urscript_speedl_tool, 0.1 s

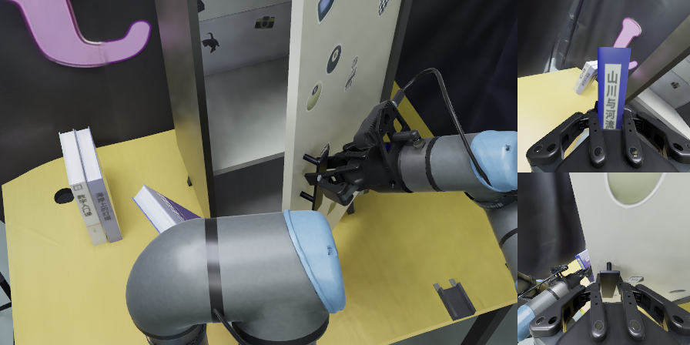R 96 750 616, -70 58 42, 51 0 86, 33. L -116 976 630, -48 32 81, 60 -55 58, 37. Camera 1307, 0 77 63, 100 0 0

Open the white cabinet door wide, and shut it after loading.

speedl(in_tool([-0.027, 0.002, -0.037, 0.14, 0.02, -0.09]), a=5) # right
rq_move(255) # right
speedl(in_tool([-0.021, 0.029, -0.029, -0.02, -0.03, -0.15]), a=5) # left
rq_move(254) # left
